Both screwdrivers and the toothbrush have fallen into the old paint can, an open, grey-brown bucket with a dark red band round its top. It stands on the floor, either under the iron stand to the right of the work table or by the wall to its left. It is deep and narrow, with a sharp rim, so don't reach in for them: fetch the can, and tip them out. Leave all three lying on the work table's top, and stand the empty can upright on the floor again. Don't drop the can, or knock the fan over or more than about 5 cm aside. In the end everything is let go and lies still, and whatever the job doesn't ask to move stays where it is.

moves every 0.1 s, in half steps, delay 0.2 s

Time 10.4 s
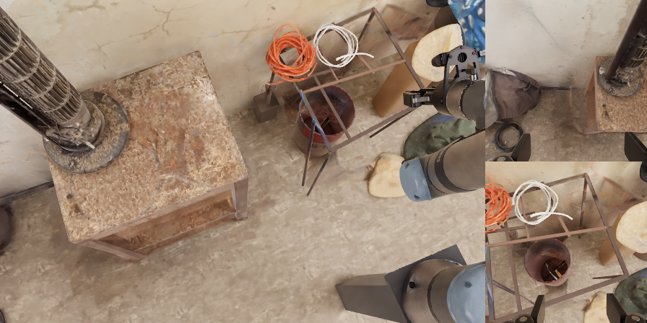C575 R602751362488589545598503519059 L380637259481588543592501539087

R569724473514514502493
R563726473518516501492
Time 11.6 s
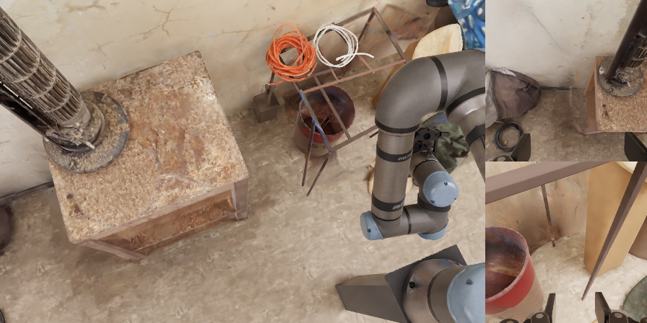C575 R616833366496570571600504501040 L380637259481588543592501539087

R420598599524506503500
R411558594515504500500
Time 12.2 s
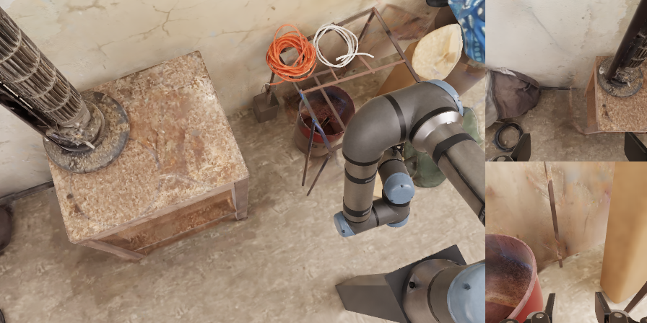C575 R604854383499558581600506498040 L380637259481588543592501539087

R437484550497502497500
R445482542
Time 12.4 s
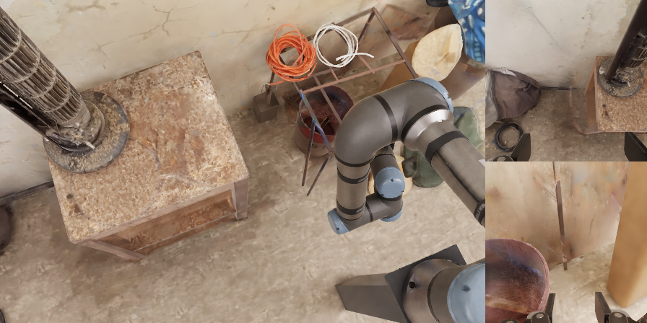C575 R600854386499558581600505497040 L380637259481588543592501539087

R451482537497500497500
R465486527
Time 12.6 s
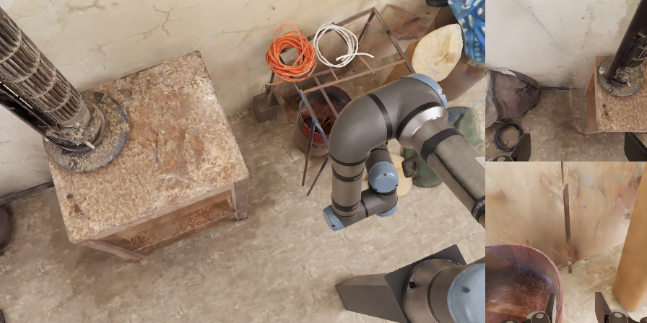C575 R595853390500559581600504497040 L380637259481588543592501539087

R476490518
R486494510
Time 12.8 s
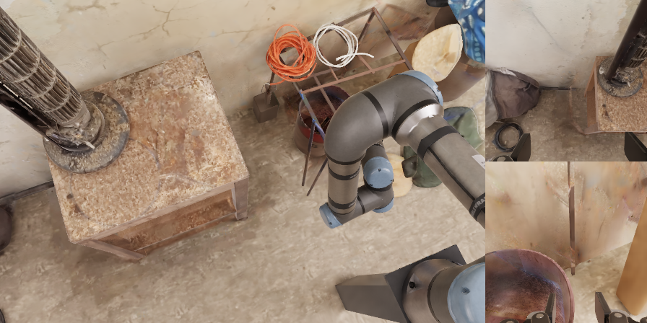C575 R592852392501559580600504497040 L380637259481588543592501539087

R492496506
R497498503
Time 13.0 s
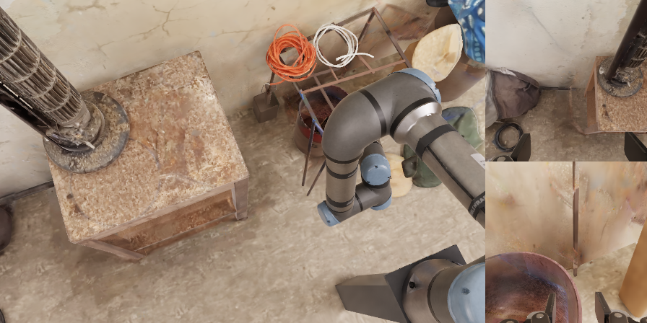C575 R590851393501560580600503497040 L380637259481588543592501539087

hold
hold
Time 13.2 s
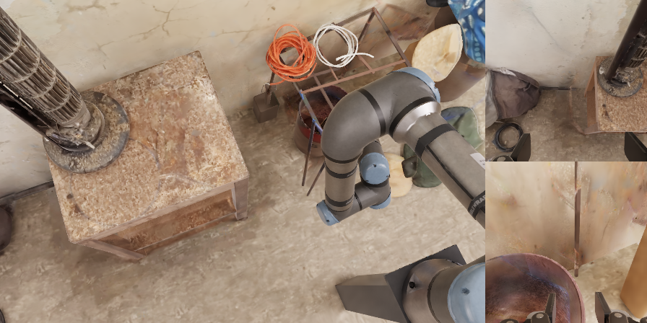C575 R589851394501560580600503497040 L380637259481588543592501539087

hold
hold
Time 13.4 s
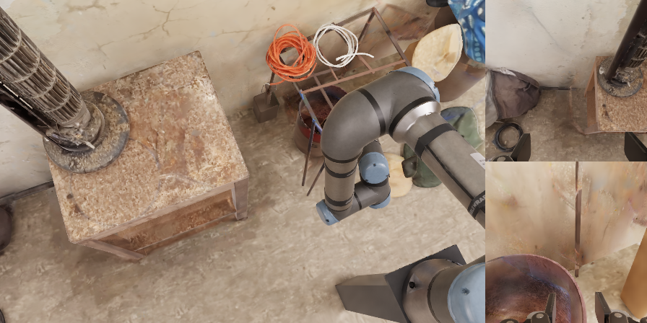C575 R589851394501560580600503497040 L380637259481588543592501539087

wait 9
R500518506
R500534515
R500554521498502501500
R501568525
R501568525
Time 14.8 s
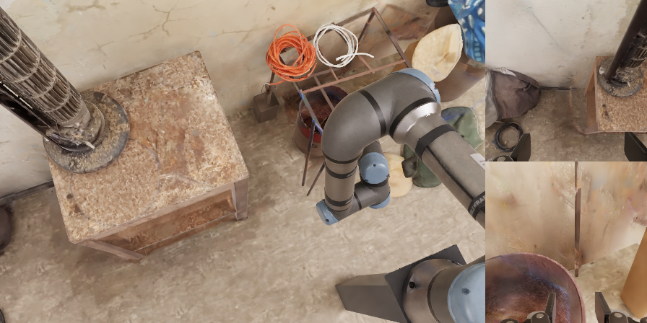C575 R589853394501560580600503497040 L380637259481588543592501539087

R501566525
R501548517500500500460
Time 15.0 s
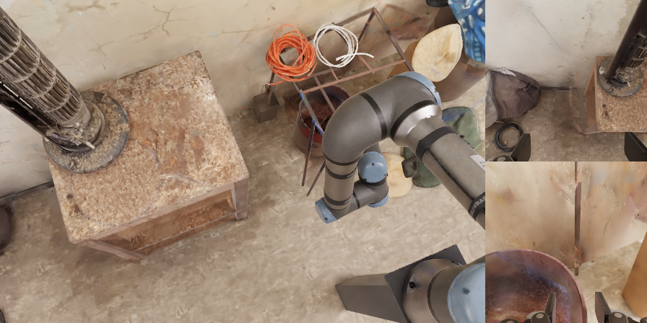C575 R589856396501560580600503497040 L380637259481588543592501539087

R500532513500500500460
R500518506500500500460
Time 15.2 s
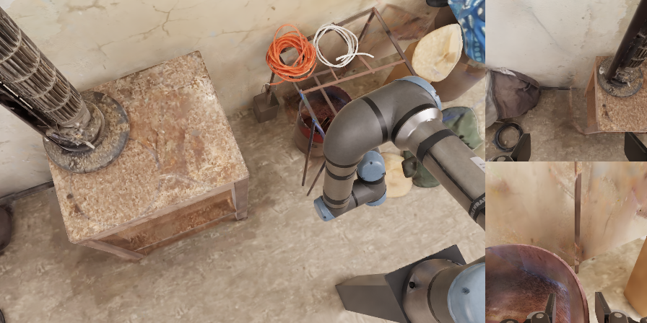C575 R589861397501561580600504496040 L380637259481588543592501539087

R501508502
R501504502500500500472
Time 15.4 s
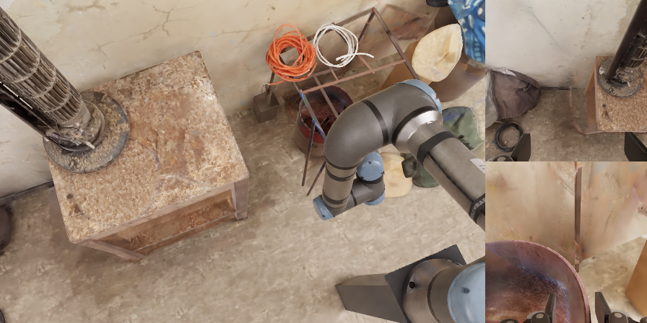C575 R589863398501561580600504496034 L380637259481588543592501539087

R500502500500500500486
R500502500500500500492
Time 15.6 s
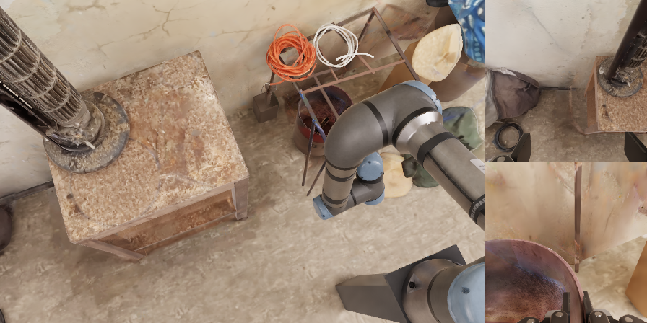C575 R589863398501560580600504496011 L380637259481588543592501539087

R500502500500500500492
R501502498500500500492
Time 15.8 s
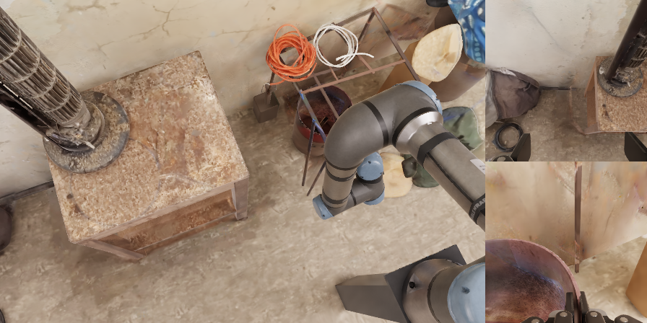C575 R589863399501560580600504496008 L380637259481588543592501539087

hold
R505482489
R508464480
R521458452494500498492
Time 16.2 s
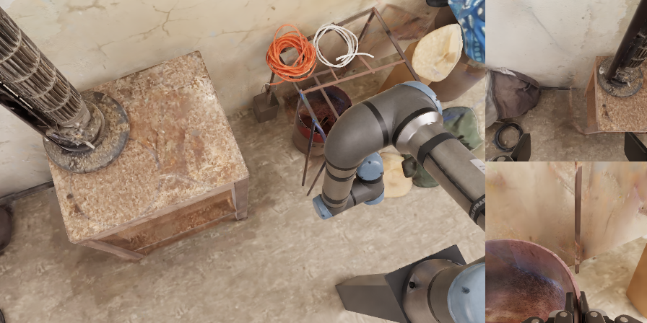C575 R589863399501560580600504496008 L380637259481588543592501539087

R531454432492498498492
R541464412490498497492
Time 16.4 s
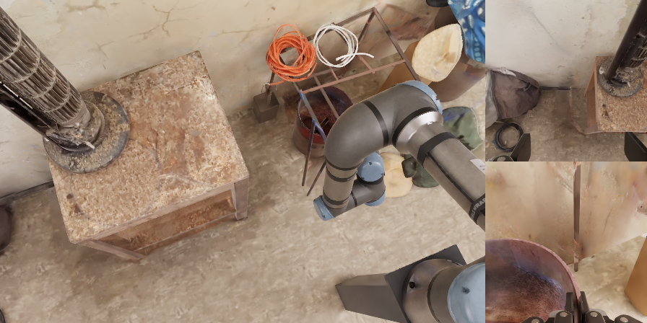C575 R590863397501561579600503496008 L380637259481588543592501539087

R547474399490498497492
R551482394492498498492
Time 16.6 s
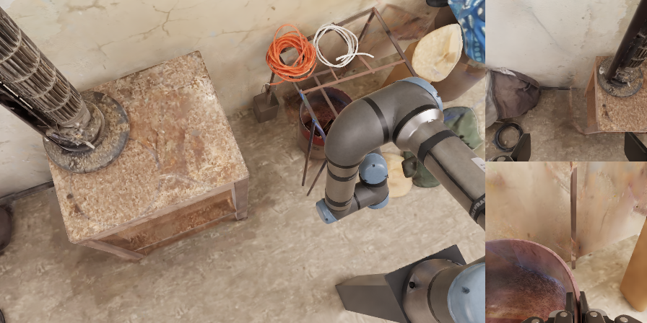C575 R592860393501562578600503496008 L380637259481588543592501539087

R552488392492498498492
R547492399495498496492
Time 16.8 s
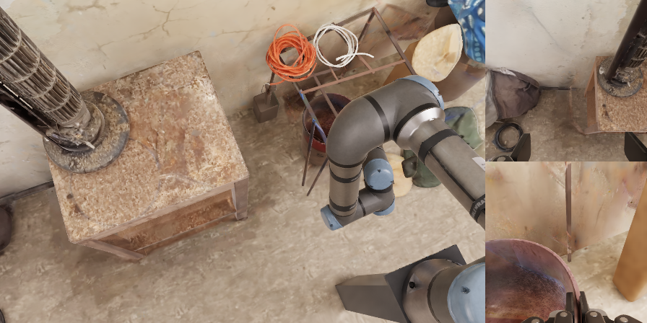C575 R595859387501564577600502497008 L380637259481588543592501539087

R545496407
R538502424
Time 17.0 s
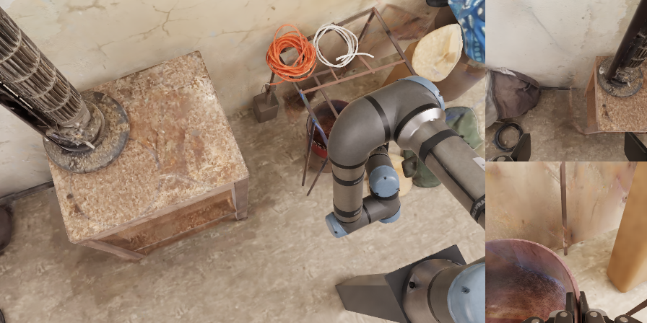C575 R598858381501565576600501497008 L380637259481588543592501539087

R532508437
R523514451
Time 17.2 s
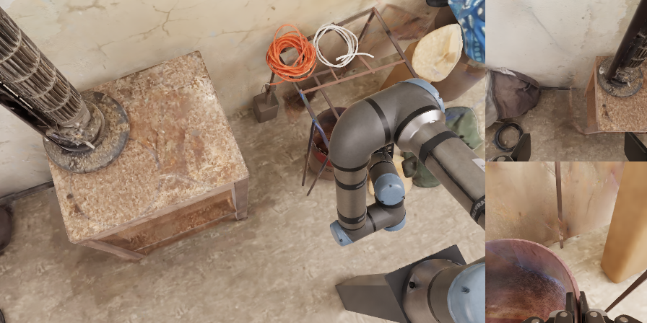C575 R601858375501566575600501498008 L380637259481588543592501539087

R518518462
R513522472
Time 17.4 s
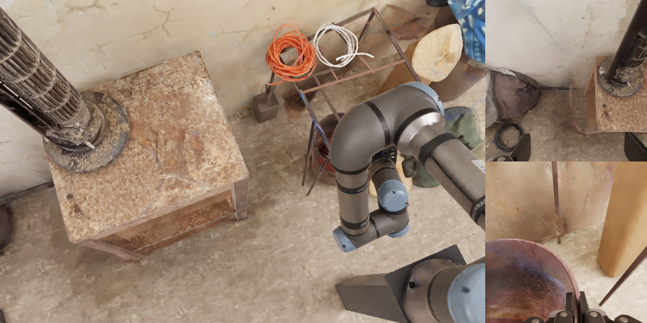C575 R603859371501566575600500498008 L380637259481588543592501539087

R508522480
R506516487
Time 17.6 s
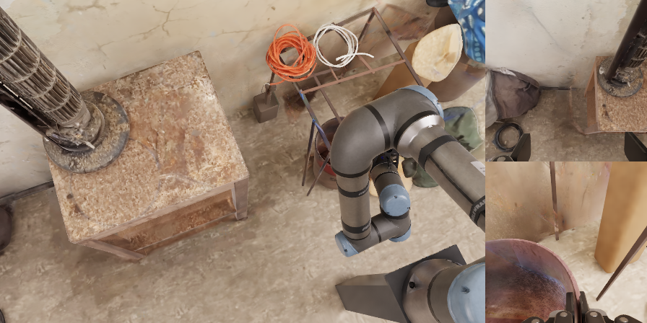C575 R604860368502566575600500498008 L380637259481588543592501539087

R503512490
R501508496498500499532
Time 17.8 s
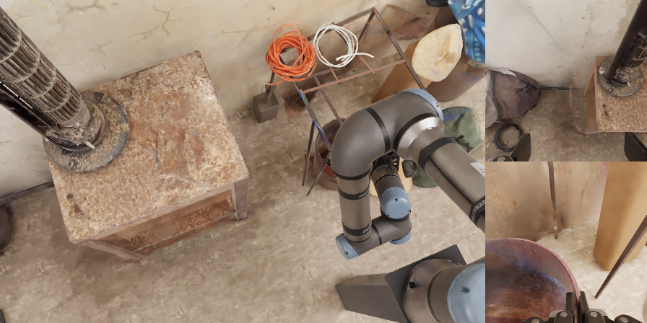C575 R605861367502566575600500498008 L380637259481588543592501539087

R499504498498500499533
R498502499498500499533
